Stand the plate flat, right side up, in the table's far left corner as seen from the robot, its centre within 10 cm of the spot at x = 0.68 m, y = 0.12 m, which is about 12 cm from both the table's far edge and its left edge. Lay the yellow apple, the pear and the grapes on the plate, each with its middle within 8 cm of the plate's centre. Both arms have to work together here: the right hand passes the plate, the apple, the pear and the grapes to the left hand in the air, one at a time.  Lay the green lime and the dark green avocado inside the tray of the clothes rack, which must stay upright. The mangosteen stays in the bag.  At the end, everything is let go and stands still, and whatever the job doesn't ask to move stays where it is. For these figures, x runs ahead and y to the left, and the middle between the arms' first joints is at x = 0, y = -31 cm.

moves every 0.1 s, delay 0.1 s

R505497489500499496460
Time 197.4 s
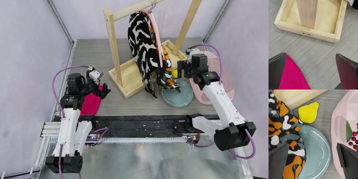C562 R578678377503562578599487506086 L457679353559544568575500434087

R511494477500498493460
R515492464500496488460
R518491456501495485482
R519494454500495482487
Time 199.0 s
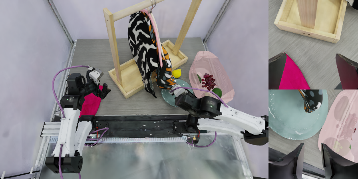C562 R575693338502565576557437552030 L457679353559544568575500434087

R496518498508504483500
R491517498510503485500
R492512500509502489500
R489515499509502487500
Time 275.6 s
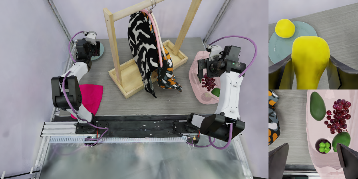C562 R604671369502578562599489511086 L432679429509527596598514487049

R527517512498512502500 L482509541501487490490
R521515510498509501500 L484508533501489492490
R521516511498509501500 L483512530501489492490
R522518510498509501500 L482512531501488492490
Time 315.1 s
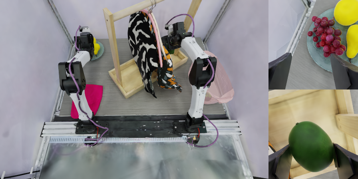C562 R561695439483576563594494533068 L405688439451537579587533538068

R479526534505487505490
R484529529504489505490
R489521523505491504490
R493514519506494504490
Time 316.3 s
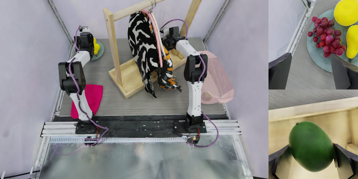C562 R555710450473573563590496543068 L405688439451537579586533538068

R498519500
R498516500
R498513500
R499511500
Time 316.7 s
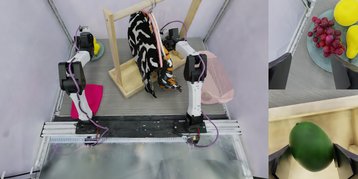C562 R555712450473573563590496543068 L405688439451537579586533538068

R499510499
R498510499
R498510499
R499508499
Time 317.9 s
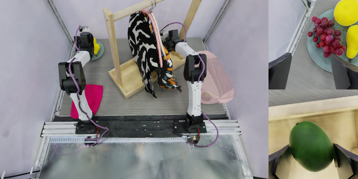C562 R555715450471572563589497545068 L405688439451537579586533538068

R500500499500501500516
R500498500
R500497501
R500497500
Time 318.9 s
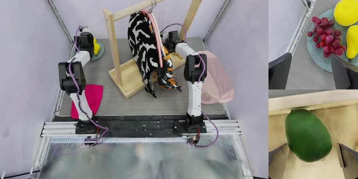C562 R556713447471574561589498545084 L405688439451537579586533538068

R517424457503502500500
R523432448502503500500
R528441445501504499500
R531457450500504500485
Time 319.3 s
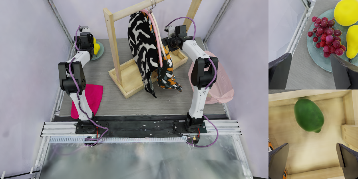C562 R562692435473570566591496542084 L405688439451537579586533538068

R533468456499504500485
R532476461498503501490
R521485471497501501500
R520486471498500501500
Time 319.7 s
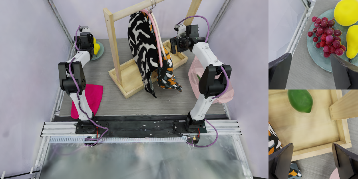C562 R573683425477569568593496536070 L405688439451537579586533538068

R522485470499500502500
R528484464499501503500
R523483472
R524483473500500502500
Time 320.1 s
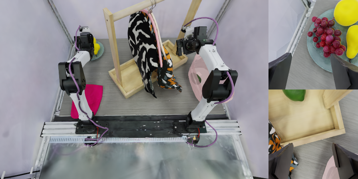C562 R582680418479569569595498531070 L405688439451537579587533538068

R523488473500499503500
R528493467498500504500
R522494472498500503500
R522493474499500504500
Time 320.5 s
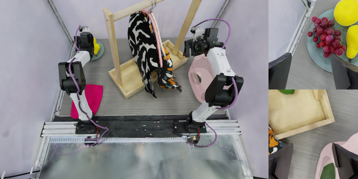C562 R592677412480568571596500527070 L405688439451537579586533538068

R522496474499499504500
R527500469498499506500
R521499474498499505500
R519502475499499505500
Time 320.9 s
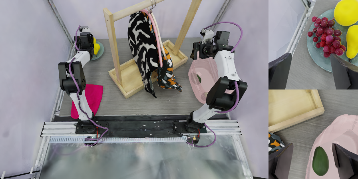C562 R603677406482567572598503522070 L405688439451537579587533538068

R517506474499498506500
R522510471498499508500
R518506477499499506500
R514510477499499507500
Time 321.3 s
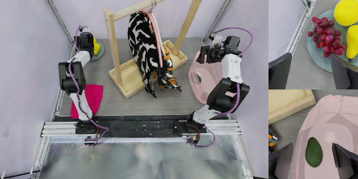C562 R613680400482567572598508517070 L405688439451537579587533538068

R509516476498498508500
R511520474498498510500
R511513479499499508500
R502513483499497508500
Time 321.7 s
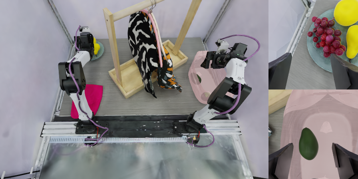C562 R619686393480568571598515513070 L405688439451537579587533538068

R493515485498496508500
R490518485497496508500
R492516486497497508500
R495513489498497507500
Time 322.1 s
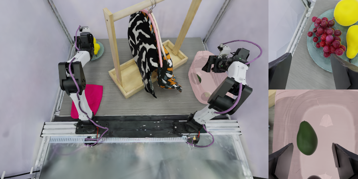C562 R619691390477568569597520513070 L405688439451537579587533538068

R494510491498497506500
R493511491498497506500
R493512491498497507500
R493512491498497507500
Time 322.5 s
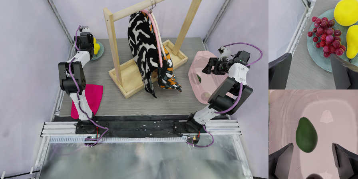C562 R620693388475568569597522513070 L405688439451537579587533538068

R494511492498497507500
R493508494498497506500
R492506495499497505500
R491505496499497505500
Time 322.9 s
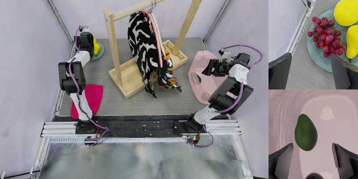C562 R620695387474569568596524513070 L405688439451537579587533538068

R491504496499497505500
R492502497499497504500
R493502497500497504500
R493502497499498504500
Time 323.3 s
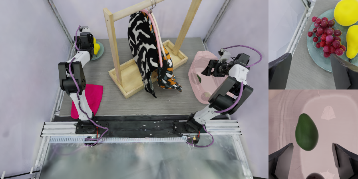C562 R619695386473568568596525514070 L405688439451537579587533538068

R494502497499498503500
R496503497498499503500
R497502497
R499501498
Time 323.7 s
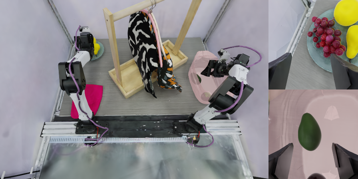C562 R618696386469568567595528515070 L405688439451537579587533538068

hold
hold
R501499501
R501498501
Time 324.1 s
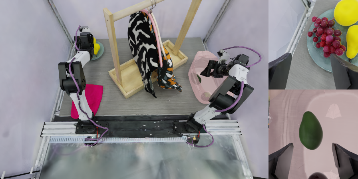C562 R618696385469568566595529515070 L405688439451537579586533538068

R501499501
R501498501
R501498501
R501499501
R501499501
R497511503498496500500
R493523504496491500500
R488535505493489502500
R485539505492488504500
R485529504494490503500
R487522503495492503500
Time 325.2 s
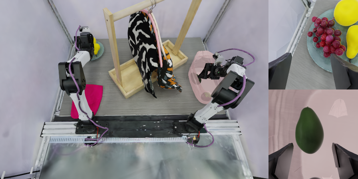C562 R615708386460572557592534520070 L405688439451537579587533538068

R489517503497494503500
R489515503497494503500
R491511503497495502500
R491508503498496502500
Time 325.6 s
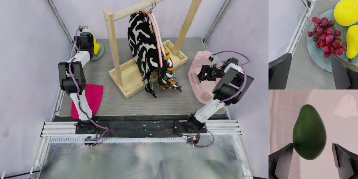C562 R613714385456573552590538522070 L405688439451537579587533538068

R492506503498497502500
R493507503498498502500
R493508503498498502500
R493508503498499502500
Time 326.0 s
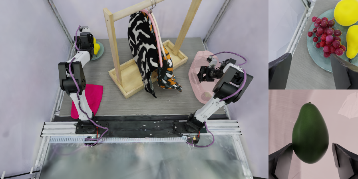C562 R612716385454574550589540523070 L405688439451537579586533538068

R493508503497499502500
R494507503498499502500
R495505503
R497503503
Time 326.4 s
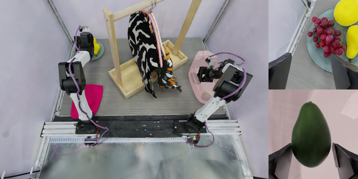C562 R611718385453574548588542522070 L405688439451537579586533538068

R497501504
R497500504
R497500503
R497500504
R497500503
R498500503
R500499503
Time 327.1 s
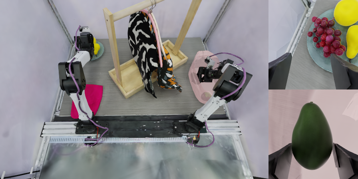C562 R610719385452574547588542523070 L405688439451537579586533538068

R501499503
R501498502
R501498502
R501498502
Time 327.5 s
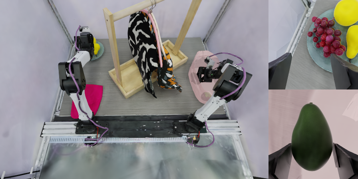C562 R610719386452574547588542522070 L405688439451537579586533538068

hold
hold
hold
hold
R500500500500500500460
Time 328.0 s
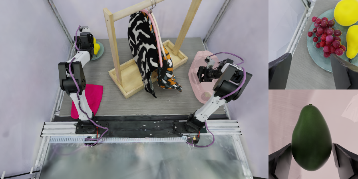C562 R610718386452574547588542523070 L405688439451537579587533538068

R500500500500500500460
R500500499500500500460
R500500499500500500460
R500500499500500500460
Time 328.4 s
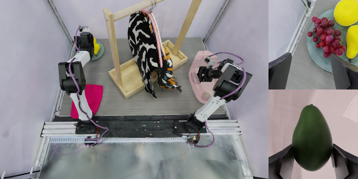C562 R610718386452574547588542523060 L405688439451537579586533538068

R500500499500500500460
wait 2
R502492499501501499490
R504485499
R508471499504502497490
R512458498507503495490
R515444497512504491490
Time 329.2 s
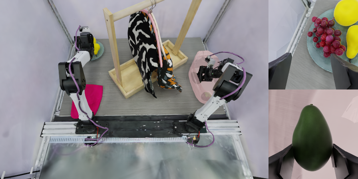C562 R611715387453574549588541523060 L405688439451537579586533538068

R519435495515506489490
R518431494515506489490
R517431494514506489490
R502434503507501490490
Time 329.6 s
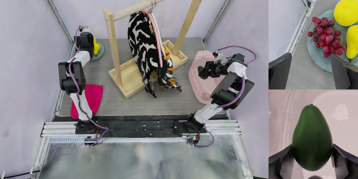C562 R617696387465569563594526524060 L405688439451537579586533538068

R487438510501497490490
R475452517495495490490
R467470517491494490490
R468487514487497490490
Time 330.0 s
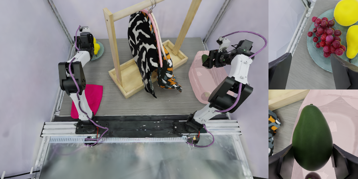C562 R610675395467568566593513533060 L405688439451537579586533538068

R482500508487500492490
R484504510487503490490
R484503514489503488490
R478500521490503486490
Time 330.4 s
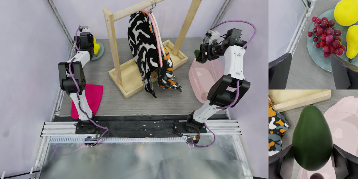C562 R601674400470576558593510536060 L405688439451537579586533538068

R483500517492503488490
R486505516493505488490
R487509517493507487490
R483509523493507485490
